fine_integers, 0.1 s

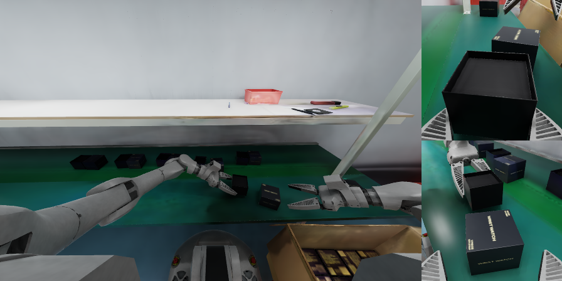R 257 -377 103, 42 72 -56, 86 -51 -1, 118. L 368 -114 42, -4 -86 -50, -100 4 0, 97. Base. Camera -117 24 636, 87 0 -50, 0 -100 0
25744,-37747,10315,-21064,-11998,-11124,11835,36781,-11426,4168,15435,-16143,8909,9734,0,0,0

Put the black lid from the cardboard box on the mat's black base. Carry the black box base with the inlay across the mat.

25601,-37192,9770,-20991,-11960,-11035,11998,36773,-11430,4172,15434,-16168,8903,9036,-23,-10,0
